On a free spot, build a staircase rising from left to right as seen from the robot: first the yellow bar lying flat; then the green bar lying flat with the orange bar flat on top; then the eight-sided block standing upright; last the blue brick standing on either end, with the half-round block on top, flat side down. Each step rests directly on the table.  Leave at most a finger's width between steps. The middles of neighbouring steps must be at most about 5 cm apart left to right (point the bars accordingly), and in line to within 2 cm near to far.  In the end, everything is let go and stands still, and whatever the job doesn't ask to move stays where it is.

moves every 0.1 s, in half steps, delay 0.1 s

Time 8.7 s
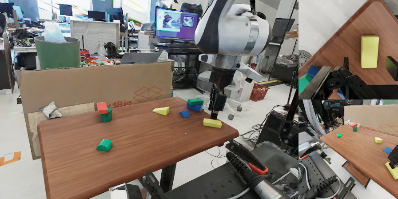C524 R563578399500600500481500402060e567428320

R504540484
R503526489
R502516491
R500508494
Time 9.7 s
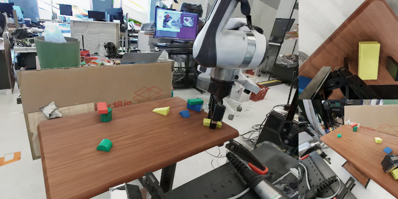C524 R563585397500600500481500402060e567432323

R501500496500500500460
R501500496500500500460
R501502496500500500460
R501500496498500501462
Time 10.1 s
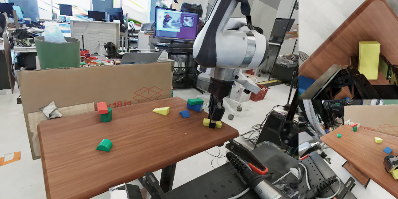C524 R563585397500600500481500402034e567432323

R502502493498500499471
R502494493498500499472
R502484493498500499472
R486466488498506499472
R471448482498510499490
R446442473498520499490
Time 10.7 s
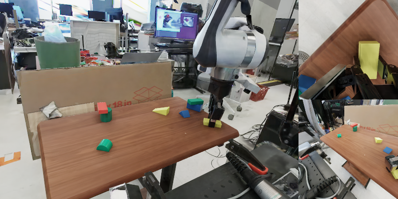C524 R563585397499600500481500402029e566431322

R428438461498526499490
R418446456498532499490
R417454452498534499490
R421462453497534497490
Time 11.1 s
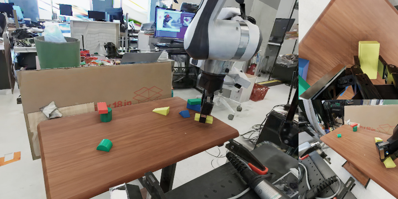C524 R552579394498600501471500404029e563428318

R425468454497536497490
R426472456497536497490
R425474458497536497490
R425476460497536497490
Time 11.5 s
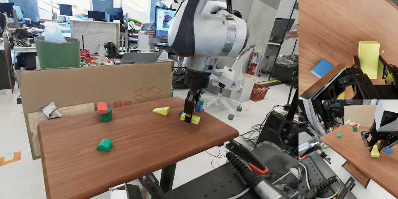C524 R539577388498600501457500410029e556426314

R425478460497538497490
R425480460497538497490
R423482461497538497490
R423484461497536497490
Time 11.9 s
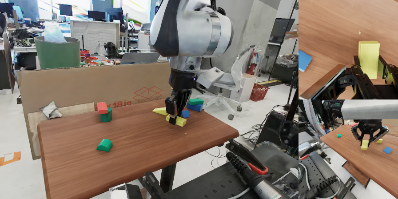C524 R526577383498600501443500418029e550425310

R424486462497536497490
R423490465497536497490
R422494469497536497490
R420498472497536497490
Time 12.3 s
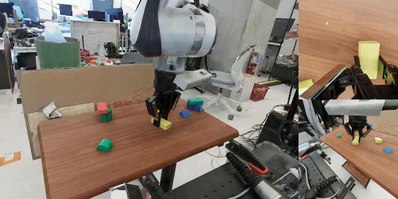C524 R513577377498600500431499427029e545425306

R422502476499536496490
R444504488498528494490
R451506490498524494490
R458508494498524494490
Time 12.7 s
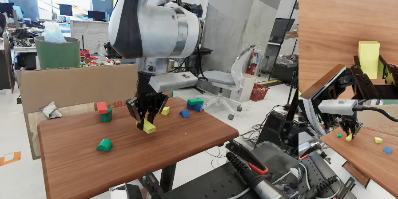C524 R502577372497600500422498437029e540426303

R461508495498522494490
R466506498498518494490
R470506499498516494490
R475506501499514496490
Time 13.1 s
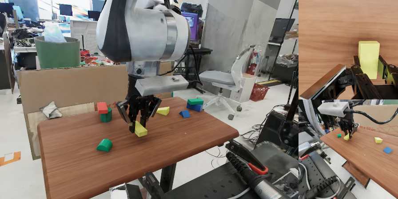C524 R497579370498600500417498444029e537428302

R477504501499514496490
R480504502499512496490
R480504502499512496490
R482506501499510496490
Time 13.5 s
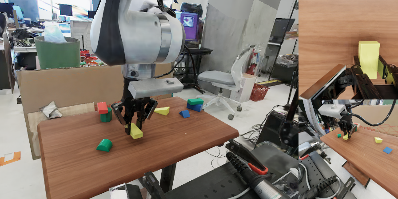C524 R494580369498600500415498447029e535429302

R484508501498510494490
R486506502498508494490
R489502503499508496490
R493498504499506496490
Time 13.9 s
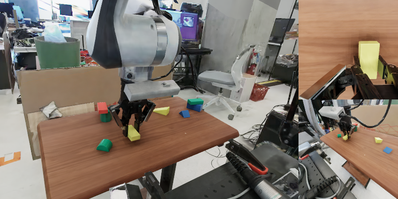C524 R493582369498600500414498449029e533431302

R494496506499506496490
R495494506499506496490
R495494506499506496490
R495496504
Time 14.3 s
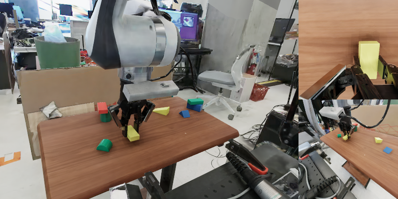C524 R492582369498600500414498450029e533431302

R497498503
hold
hold
hold
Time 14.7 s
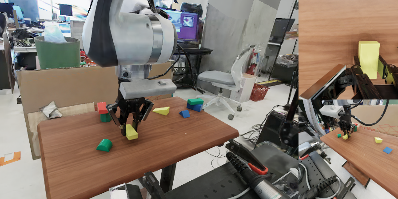C524 R492581369499600499413499451029e532431302

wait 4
R502504499
R502510501
R504514501
R502518501
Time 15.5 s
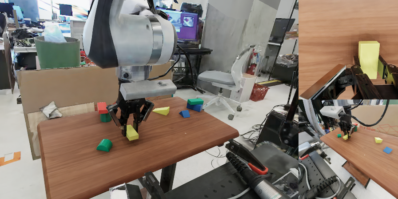C524 R492582369500600499413499452029e532432302

R501516502
R499512502
R499508502
R497506503
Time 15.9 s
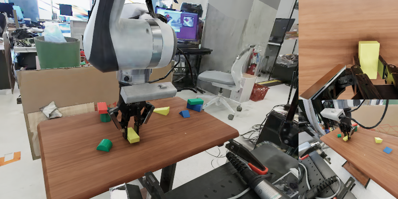C524 R493584369501600499413500451029e531433302

R497504503
R495502504
R495502504
R495504504
R497504503
R498506501
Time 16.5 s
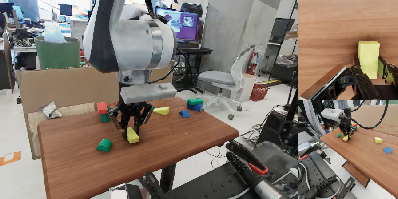C524 R493584369500600499413500451029e531433302

R500504500501498502531
R500504500500498500531
R500502500500498500531
R500500500500498500523
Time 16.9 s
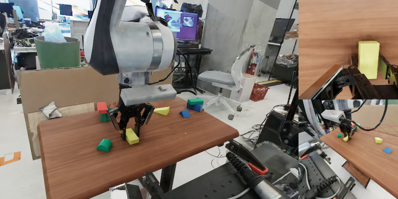C524 R493585369500600499412500452041e531434303

R500490500500498500514
R500480500500498500506
R500456500
R501432498
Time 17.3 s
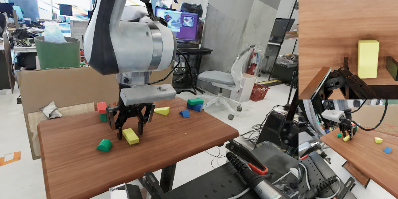C524 R492585370500600500412500452060e531433303

R520422511500500500525
R542420521498502499525
R566434530497504497522
R580448536496504495513
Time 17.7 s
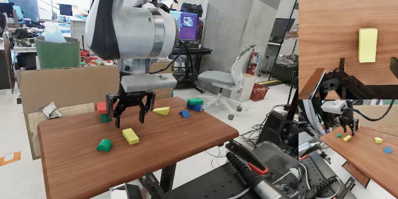C524 R492577374498600502412499453075e534430302

R586462541496502495505
R584470542494502495500
R580474543495502497500
R575474546
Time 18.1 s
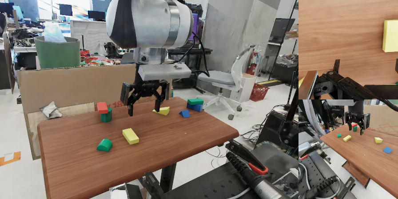C524 R503573383499600502410500456084e539428304

R571474549495500497500
R569476550495502497500
R568478551
R568482552495502497500
